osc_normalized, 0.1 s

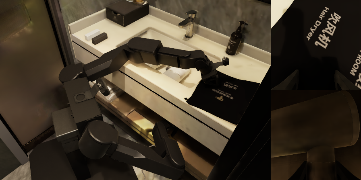R 619 -65 -413, 66 21 -72, 31 -95 0, 34. L 740 -140 15, 55 -30 -78, -48 -88 0, 46. Base. Camera 62 -705 760, 28 64 -71, 92 -40 0

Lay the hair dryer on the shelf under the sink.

[-0.005, 0.011, 0.001, 0.003, 0.001, 0.008, 1.00, 0.000, 0.000, 0.000, 0.000, 0.000, 0.000, 0.07, 0.000, 0.000, 0.000]
